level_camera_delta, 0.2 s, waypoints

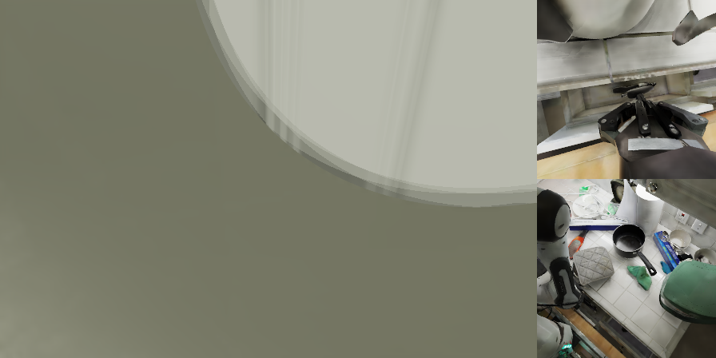R -706 1041 1578, -22 93 28, 51 -14 85, 0. Camera 964, 0 54 84, 100 0 0

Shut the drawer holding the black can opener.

R478509499498509515500
